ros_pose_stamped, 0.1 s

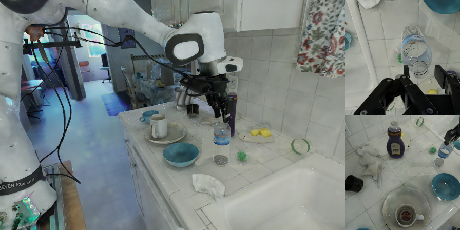R 639 -229 196, 21 -4 -98, 17 99 0, 47. Camera 165 -685 482, 47 80 -38, 85 -53 -7
pose: {position: {x: 0.6392, y: -0.2286, z: 0.1961}, orientation: {x: 0.083, y: 0.991, z: -0.009, w: 0.107}}
gripper: {position: 0.0470}

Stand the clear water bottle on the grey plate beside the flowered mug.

pose: {position: {x: 0.6390, y: -0.2324, z: 0.1901}, orientation: {x: 0.083, y: 0.989, z: -0.012, w: 0.120}}
gripper: {position: 0.0466}
